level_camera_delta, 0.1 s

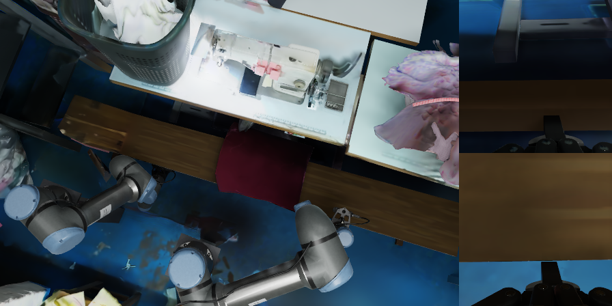R 492 1738 20, 13 97 22, 95 -7 -29, 0. L -345 2006 384, 23 57 79, 96 0 -28, 0. Camera 2155, 0 98 20, 100 0 0

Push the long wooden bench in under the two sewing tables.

R501499506501500499500 L502498505500500500500
